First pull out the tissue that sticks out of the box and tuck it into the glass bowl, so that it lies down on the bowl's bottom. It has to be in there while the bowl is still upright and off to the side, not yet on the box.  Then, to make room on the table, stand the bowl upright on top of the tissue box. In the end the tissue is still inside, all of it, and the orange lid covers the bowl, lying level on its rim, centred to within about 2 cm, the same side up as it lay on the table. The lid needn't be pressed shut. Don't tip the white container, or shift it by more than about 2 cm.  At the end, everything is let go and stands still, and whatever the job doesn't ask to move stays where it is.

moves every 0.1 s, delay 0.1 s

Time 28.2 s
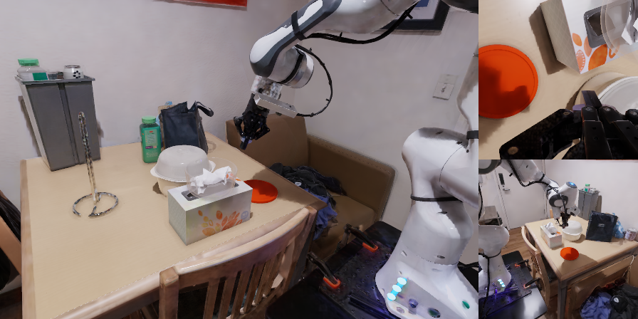C526 R506589457471595488411468468002e590475380

R495582526503494495498e418537513
R492594516502497495498
R489597512503499496498
R489583510503499496498
R490568511503499497498
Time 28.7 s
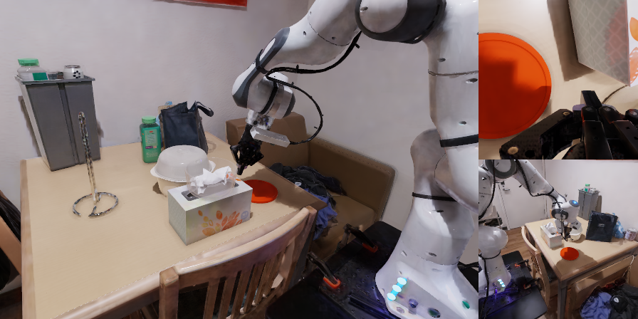C526 R504618460473595487412470463002e566485383

R491541512503499498498
R492520513
R494505512
R495499510
R496498508
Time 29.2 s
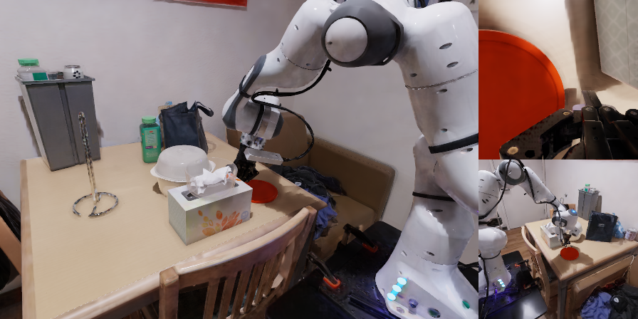C526 R503632461476596488412473461002e555494385

R497499507
R498500505
R499500503
hold
hold
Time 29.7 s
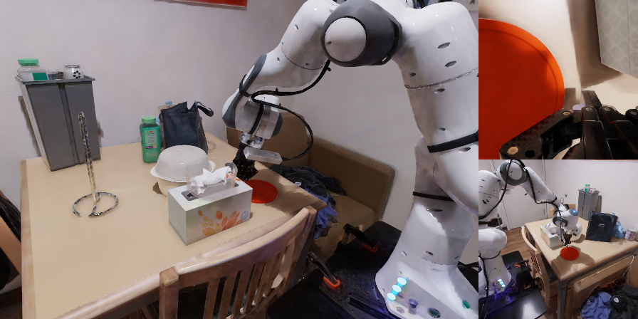C526 R502632463475596489412473461002e556494387

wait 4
R501502499
R500505499
R500507499
R500510500
R501512501
R500513501
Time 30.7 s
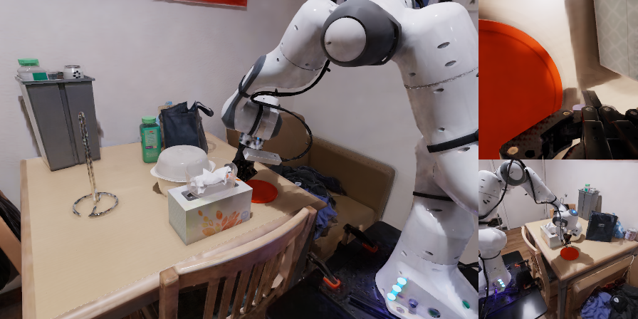C526 R501632462475596489412473461002e555495387

R500514502
R499514502
R498513503
R498514503
R497514503
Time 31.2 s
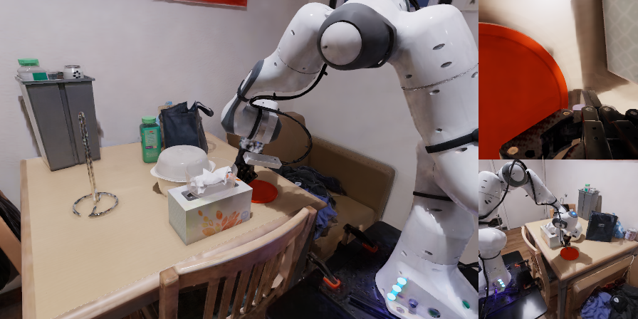C526 R502636462476596489412473461002e554496388

R497513503
R498514504
R498514504
R498513504
R500500500
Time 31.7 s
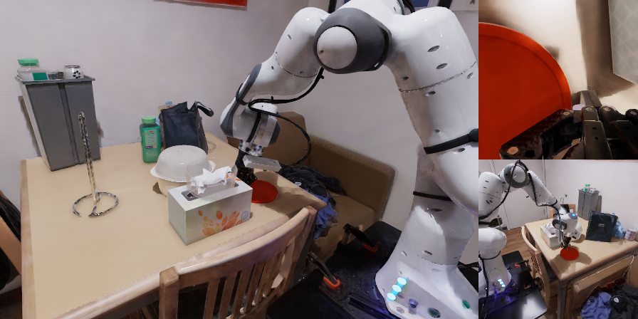C526 R502638462476596489412473461002e553498388

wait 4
R501499500
R502498501
R505498502
R508498503
R513498505
R517498506
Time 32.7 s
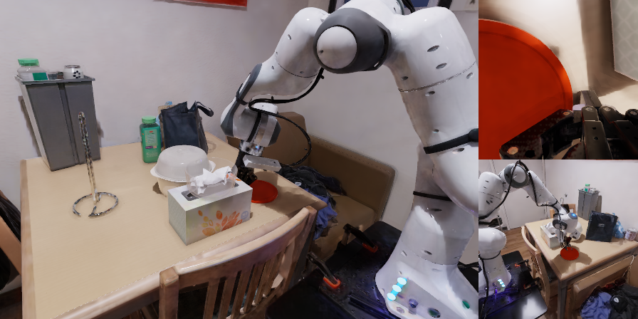C526 R502638463475596489412473461002e553498389

R522498507
R525498508
R527498507
R528498507
R529498506
